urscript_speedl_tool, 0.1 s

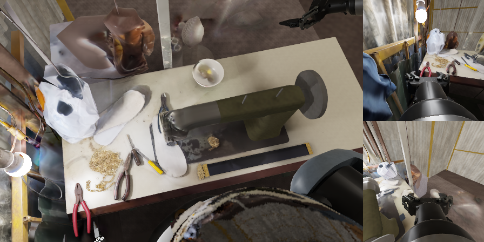R 309 642 598, -71 59 38, 45 -3 89, 103. L -305 880 -13, -37 45 82, 91 0 41, 88. Camera 927, 0 93 36, 100 0 0

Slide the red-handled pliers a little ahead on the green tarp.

speedl(in_tool([0.000, 0.000, 0.000, 0.00, 0.00, 0.00]), a=5) # right
rq_move(0) # right
speedl(in_tool([0.000, 0.000, 0.000, 0.00, 0.00, 0.00]), a=5) # left
rq_move(37) # left
